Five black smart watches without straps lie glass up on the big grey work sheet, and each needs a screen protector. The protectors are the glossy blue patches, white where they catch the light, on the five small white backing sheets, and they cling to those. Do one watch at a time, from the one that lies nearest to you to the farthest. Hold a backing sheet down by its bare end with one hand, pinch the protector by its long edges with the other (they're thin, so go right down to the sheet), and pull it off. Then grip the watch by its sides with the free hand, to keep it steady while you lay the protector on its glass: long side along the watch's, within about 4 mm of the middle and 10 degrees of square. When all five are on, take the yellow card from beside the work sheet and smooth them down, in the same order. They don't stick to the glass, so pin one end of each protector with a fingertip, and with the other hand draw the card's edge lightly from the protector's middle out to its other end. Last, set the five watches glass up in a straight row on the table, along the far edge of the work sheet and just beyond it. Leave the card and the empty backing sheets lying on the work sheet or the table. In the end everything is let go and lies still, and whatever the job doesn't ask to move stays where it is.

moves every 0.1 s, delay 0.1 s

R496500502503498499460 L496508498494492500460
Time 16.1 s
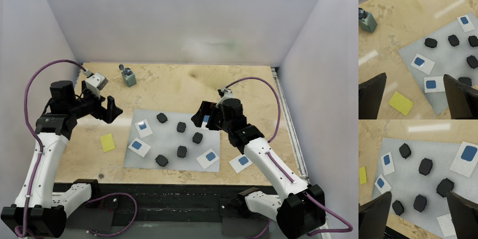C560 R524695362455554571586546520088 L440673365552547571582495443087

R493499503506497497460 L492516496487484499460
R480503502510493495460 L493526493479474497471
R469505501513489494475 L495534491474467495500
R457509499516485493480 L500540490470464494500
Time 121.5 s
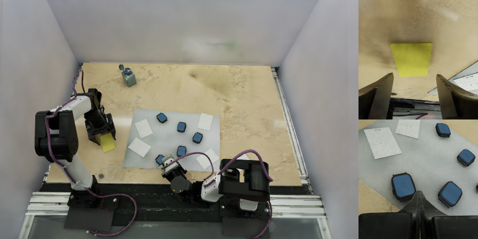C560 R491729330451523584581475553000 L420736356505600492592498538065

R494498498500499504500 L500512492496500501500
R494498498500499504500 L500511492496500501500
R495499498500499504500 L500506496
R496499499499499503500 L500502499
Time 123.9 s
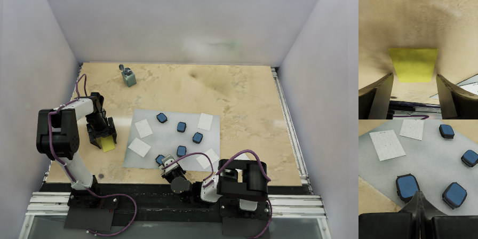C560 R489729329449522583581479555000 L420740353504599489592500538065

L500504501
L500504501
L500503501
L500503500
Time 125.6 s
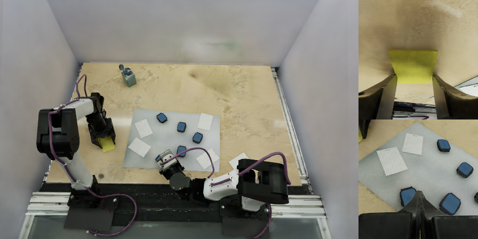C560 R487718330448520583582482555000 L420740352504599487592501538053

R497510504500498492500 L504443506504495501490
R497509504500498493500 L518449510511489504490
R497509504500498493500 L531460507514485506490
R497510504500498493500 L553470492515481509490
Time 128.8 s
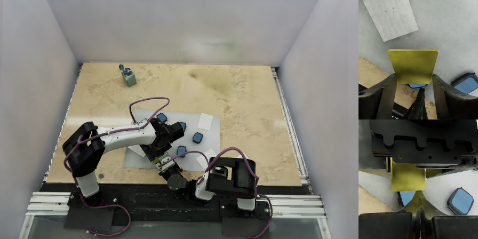C560 R486732333450521584582479554000 L479730339477594525577502564053

L501497501
L502497502
L503497501
L503497501
L503497501
L503497502
L503497501
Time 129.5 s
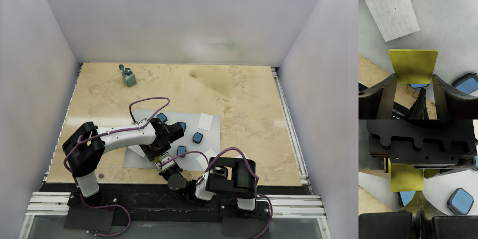C560 R486732333450521584582480553000 L479730339477594525577502564053

L502498501
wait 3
R499502500500500501500 L501501500502499500490
R498503500 L501502502503499501490
R498507500 L501504502504499502490
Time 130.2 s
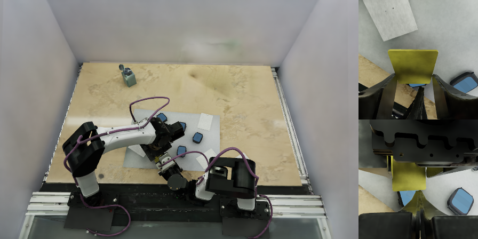C560 R486732333450521584582479553000 L479729339477594526577501564053

R498508500 L501507502504499502490
R497505500500500502500 L502509501504500503490
R497501500 L501511500503499503490
R497501500 L501511501503499503490
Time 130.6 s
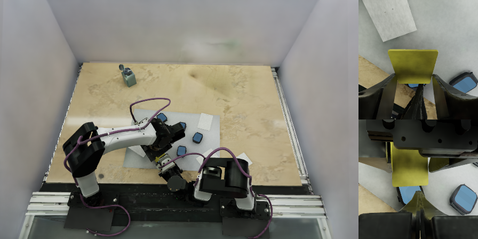C560 R487735333451521585582479553000 L480729339477593528577500563053

R497502500 L500512501502499503490
R500508498499498497500 L500513501501499503490
R503514497498498494500 L500513501501499503490
R506520496497497490500 L500512500
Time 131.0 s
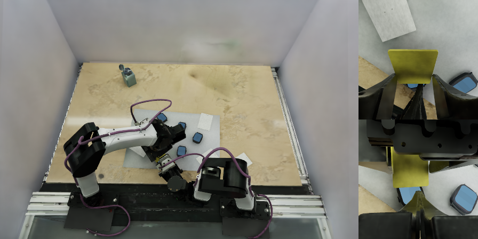C560 R487735333451521585583479552000 L480730339476592529577500564053

R510526495497497487500 L500511500
R509526495497497487500 L500511500
R509526495497497487500 L500511501
R510526495497497487500 L500510500
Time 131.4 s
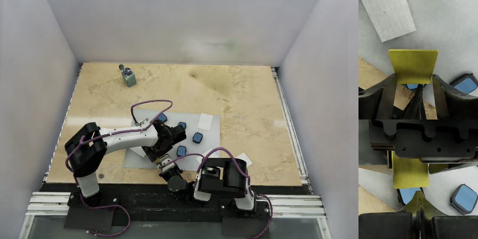C560 R487735333451520585583479552000 L480730339475592530577500564053

R510526495496497487500 L499507500
R510526495496497487500 L498503499
R510526495496497487500 L497502499
R510526495496497487500 L497502499
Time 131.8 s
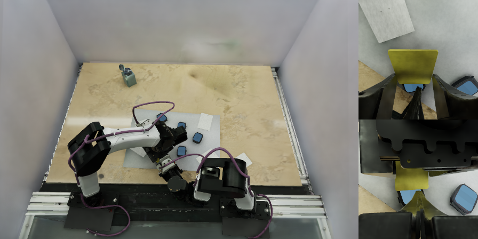C560 R487735333452520585583479552000 L480732340474592530577501564053

R510526495496497487500 L497501499
R510526495496497487500 L497501499
R510526495496497487500 L497501499
R510526495496497487500 L497501499
R510526495496497487500 L497501499
R510526495496497487500 L495500501501502503490
R510526495496497487500 L492500504503504505490
R510526495496497487500 L490499506504506506490
R510526495496497487500 L488498509505507508490
R510526495496497487500 L486498511505508509490
R510526495496497487500 L484497512505508511490
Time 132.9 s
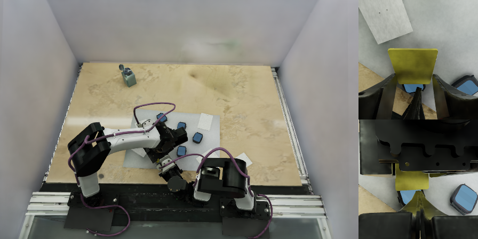C560 R487735333452520585583479552000 L481732340474591533579500562053

R510526495496497487500 L482497514506508512490
R510526495496497487500 L480496516507508513490
R510526495496497487500 L479495517508507514490
R510526495496497487500 L479494517508507514490
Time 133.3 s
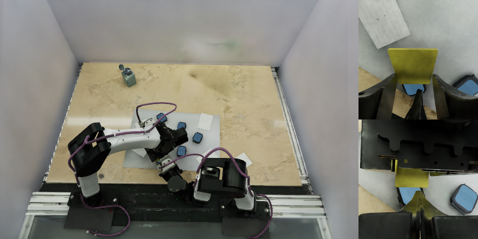C560 R487735333452520585583480552000 L480732341474590536582501557053

R510526495496497487500 L477493519510507515490
R510526495496497487500 L480493516507507514490
R510526495496497487500 L487489515506505509490
R510526495496497487500 L494485514505504505490
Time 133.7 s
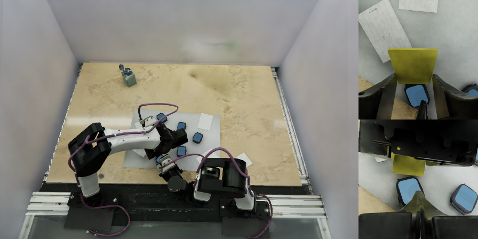C560 R487735333452520585583480552000 L476731345467583545585505552053

R510526495496497487500 L500479514506503501490
R510525495496497487500 L506473516506503498490
R499505499499498497500 L503467513505502499490
R489484502501499507500 L499461511503502500490
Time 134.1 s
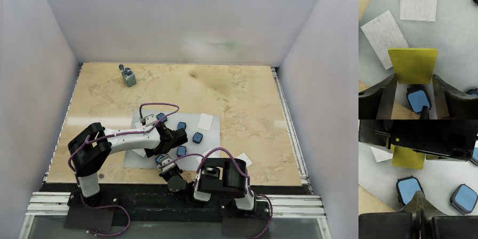C560 R487735333452520585583480552000 L475730347466580549586506550053

R484469505503500514500 L501458512501503498490
R478455507504501520500 L503458514500505497490
R482460507503502518500 L512468517497508495490
R487469507502503513500 L520479518494511494490
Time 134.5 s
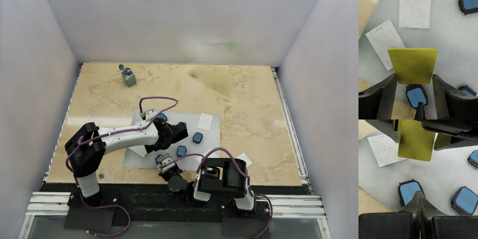C560 R485733333451517585584483552000 L476723350467580550587506548053

R505481510499510507500 L528485515491514493490
R519490513497516502500 L536489513489517492490
R537489517494525500500 L542492509487520491490
R550488519492532499500 L545493507486521491490
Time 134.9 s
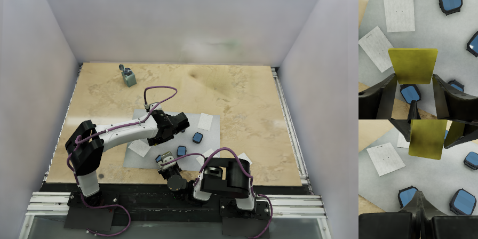C560 R486730334456516589588488546000 L481719354475584548592505539053

R551479522492534502500 L544492504485522492490
R548472525493534506500 L543492502485521492490
R535478522496527507500 L543491499485521492490
R524487518498521507500 L542492495485520492490
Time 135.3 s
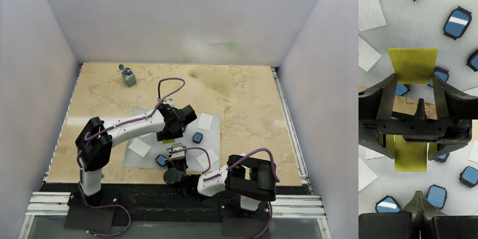C560 R497722340481521596598497520000 L492719355487590541598504521053

R518508508499513503500 L541492495488517492490
R513520502500509501500 L540493494492514491490
R510524500501506499500 L532502493496509493490
R510525499501505499500 L526510493499505493490
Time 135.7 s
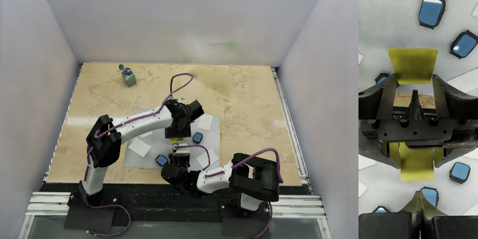C560 R501725342492522597600501508000 L501720355495594534600502508053

R509516500502504500500 L520516494500503495490
R505507501502504502500 L515520496501502496490
R503501502503503502500 L509520498500501498490
R503499501502503502500 L508516499
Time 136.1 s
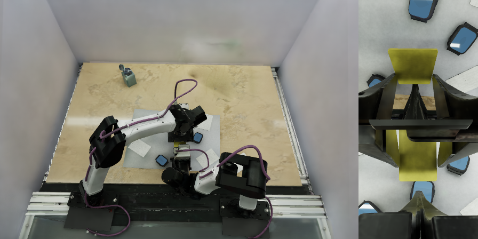C560 R503732342494523597600499506000 L504725352497594534600502505053

R504499501502503501500 L508510501
R504499501502502499500 L508506501501500497490
R504499501 L508503502
R505499501 L508502502
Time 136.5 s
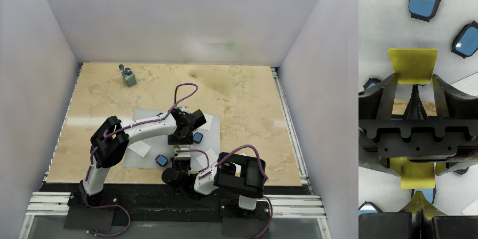C560 R503732342494522597600501506000 L504729352496594534600502505053

R505498501501502498500 L507502501
R504497501501502498500 L506502501
R504498501 L506501501
R503498501 L507500501
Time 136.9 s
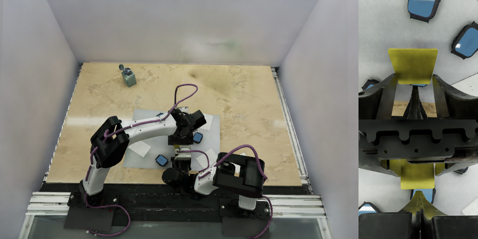C560 R503732342495522598600501505000 L504729352497594534600502505053

R502499500 L507499501
L507499501
L506499501
L506499501
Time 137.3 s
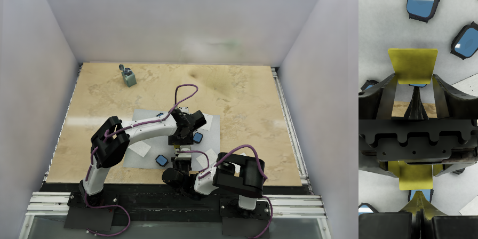C560 R504732342497521598600500504000 L504730352497594534600501505053

R499498500 L505497501
R498498500 L504497500
R498497500 L504497500
R498497501 L503497500
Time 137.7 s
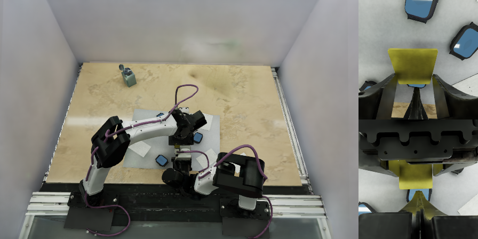C560 R505733342497522598600498504000 L505730352497594534600501505053

R498497501 L503497500
R498497501 L503497500
R498498501 L503497500
R498499500 L502497500
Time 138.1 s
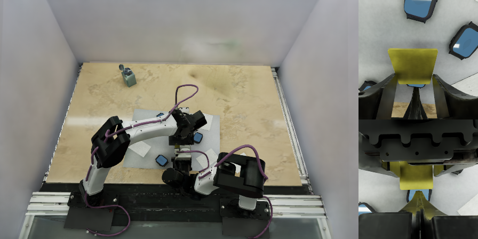C560 R505732342497521598600498504000 L505730352498594534600501505053

R498499500 L501498500
R498499500
R498499500
R498499500
R498499500
R498499500
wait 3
R498502501501500502500 L500501501
R498504502 L501503501
R499508502 L501505501
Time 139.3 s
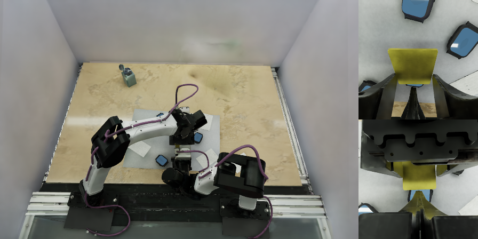C560 R504731342496521598600500504000 L506730352499594534600500505053

R502514501 L501508501499500501490
R504516501499500497500 L501510501
R506515501499501496500 L501512501
R506512500499501496500 L500511501
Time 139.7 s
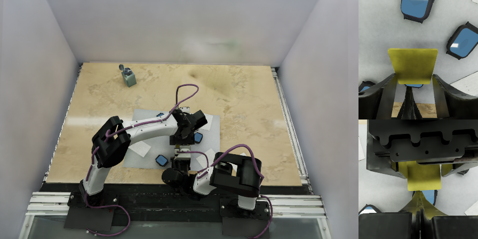C560 R503732343496520598600503504000 L506730352498594534600500505053

R506512500499500496500 L500509501
R507516499498499494500 L500508501
R509520498497499492500 L499509500
R510523497496498490500 L499509500
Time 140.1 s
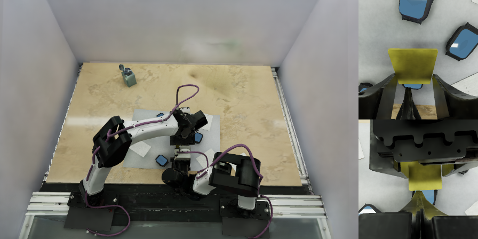C560 R503733343496520598600502504000 L506731352499594534600500505053

R511526496495497489500 L498509500
R510523496495497490500 L498509499
R510521496495497491500 L498509499
R510519496496498491500 L497508499
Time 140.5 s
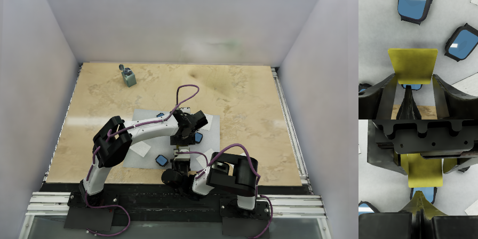C560 R503735342496521598600500504000 L507731353499594534600499505053

R510518497496498491500 L497507499
R510518497496498491500 L497505499
R510518497496498492500 L496503498
R510518496496498492500 L496503498
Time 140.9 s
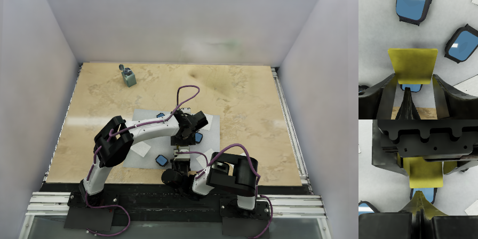C560 R503735342496521598600500504000 L507732353499594534600499505053

R509518496496497492500 L496502499
R509517496496497492500 L497501499
R510517496496498492500 L497501499
R509517496496498491500 L498501498
